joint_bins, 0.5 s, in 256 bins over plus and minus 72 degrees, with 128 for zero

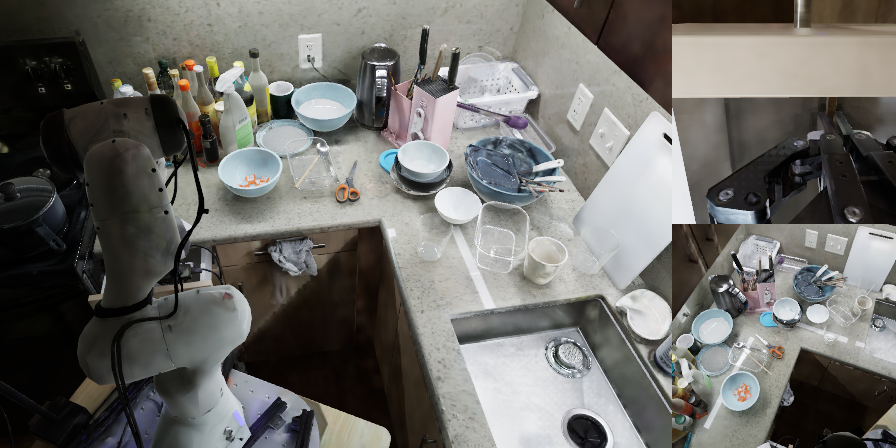R joints 40 38 1 -138 -13 176 25, 324 314 -113, -1 -1 -100, -50 87 0, 5. Camera -285 -382 1015, 64 24 -73, 35 -94 0

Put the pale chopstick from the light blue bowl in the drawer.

128 128 128 128 128 129 128 63
